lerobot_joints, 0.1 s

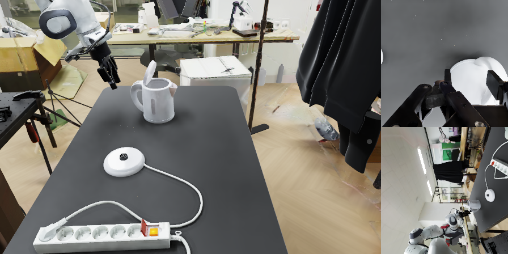R joints 66 30 -26 -137 25 177 19, 467 285 175, 29 0 -96, 2 100 0, 52. Camera 742 -710 624, 1 84 -55, 100 -2 0
{"j1.pos": 65.7, "j2.pos": 30.1, "j3.pos": -25.9, "j4.pos": -137.2, "j5.pos": 25.4, "j6.pos": 176.8, "j7.pos": 19.2, "grip.pos": 59}

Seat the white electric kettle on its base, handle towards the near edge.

{"j1.pos": 72.9, "j2.pos": 34.4, "j3.pos": -31.6, "j4.pos": -131.0, "j5.pos": 25.9, "j6.pos": 170.4, "j7.pos": 28.3, "grip.pos": 59}
